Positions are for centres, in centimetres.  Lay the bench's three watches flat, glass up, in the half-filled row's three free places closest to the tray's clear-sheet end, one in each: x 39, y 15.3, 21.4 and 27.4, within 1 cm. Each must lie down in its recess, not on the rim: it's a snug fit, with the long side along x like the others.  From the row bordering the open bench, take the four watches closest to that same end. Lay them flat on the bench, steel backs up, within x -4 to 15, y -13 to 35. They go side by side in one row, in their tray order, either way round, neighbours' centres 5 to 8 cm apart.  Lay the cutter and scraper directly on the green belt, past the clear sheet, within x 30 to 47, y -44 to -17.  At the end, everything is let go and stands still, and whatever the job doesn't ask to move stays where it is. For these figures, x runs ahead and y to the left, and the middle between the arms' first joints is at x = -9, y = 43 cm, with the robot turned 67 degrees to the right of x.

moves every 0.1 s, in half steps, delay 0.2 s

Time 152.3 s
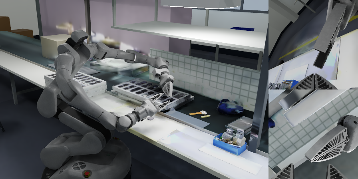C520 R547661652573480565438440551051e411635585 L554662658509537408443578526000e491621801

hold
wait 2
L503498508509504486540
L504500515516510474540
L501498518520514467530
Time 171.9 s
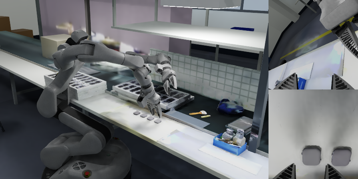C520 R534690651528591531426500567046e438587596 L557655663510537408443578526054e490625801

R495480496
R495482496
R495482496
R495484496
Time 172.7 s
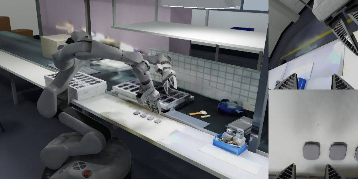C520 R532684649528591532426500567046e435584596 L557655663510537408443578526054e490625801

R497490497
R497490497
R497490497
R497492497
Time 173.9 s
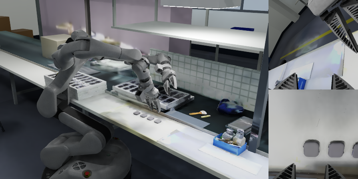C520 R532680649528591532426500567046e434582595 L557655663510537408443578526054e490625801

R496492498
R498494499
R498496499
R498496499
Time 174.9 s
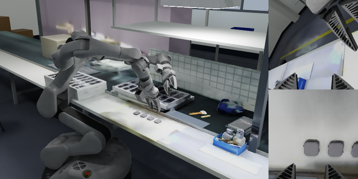C520 R531679648528591531426500567046e434582595 L557655663510537408443578526054e490625801

hold
hold
hold
hold
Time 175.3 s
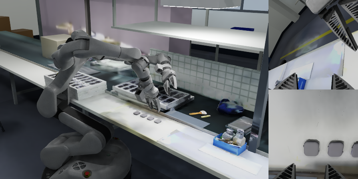C520 R531679648528591531426500567046e434582595 L557655663510537408443578526054e490625801

hold
hold
hold
hold
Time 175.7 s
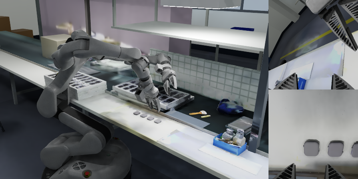C520 R531679648528591531426500567046e434582595 L557655663510537408443578526054e490625801

hold
hold
hold
hold
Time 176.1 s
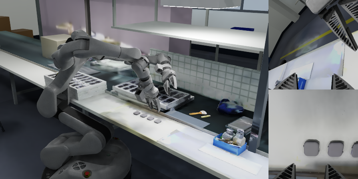C520 R531679648528591531426500567046e434582595 L557655663510537408443578526054e490625801

done
